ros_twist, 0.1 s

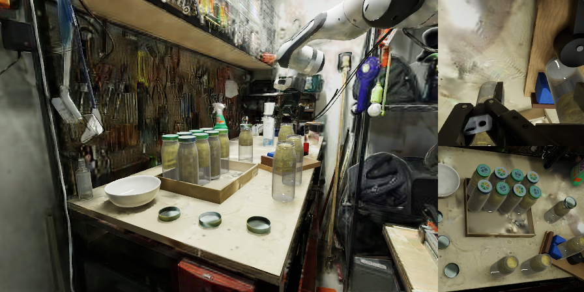R 506 -476 152, 15 28 -95, -89 46 -1, 78. Camera 311 492 262, 46 -87 -19, -88 -47 -1

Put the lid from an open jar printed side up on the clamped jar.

twist: {linear: {x: 0.119, y: 0.056, z: 0.047}, angular: {x: 0.41, y: -0.18, z: -0.16}}
gripper: {position: 0.078}
